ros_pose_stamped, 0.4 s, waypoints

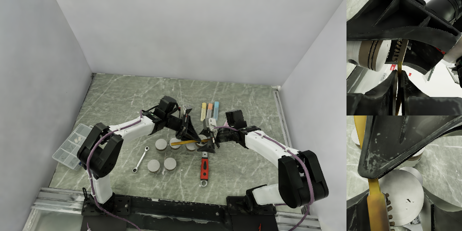R 244 -92 107, 0 93 -36, 100 1 1, 55. L 235 -79 167, -23 -92 -32, 12 -35 93, 6. Camera -109 26 901, 53 0 -85, -1 -100 0
right_pose: {position: {x: 0.2437, y: -0.0919, z: 0.1072}, orientation: {x: -0.579, y: -0.588, z: -0.400, w: 0.398}}
right_gripper: {position: 0.0555}
left_pose: {position: {x: 0.2347, y: -0.0792, z: 0.1669}, orientation: {x: 0.812, y: -0.018, z: -0.128, w: 0.569}}
left_gripper: {position: 0.0063}

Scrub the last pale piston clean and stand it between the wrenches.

right_pose: {position: {x: 0.2439, y: -0.0922, z: 0.1072}, orientation: {x: -0.578, y: -0.588, z: -0.401, w: 0.400}}
right_gripper: {position: 0.0142}
left_pose: {position: {x: 0.2303, y: -0.0641, z: 0.1502}, orientation: {x: 0.811, y: -0.036, z: -0.086, w: 0.577}}
left_gripper: {position: 0.0000}
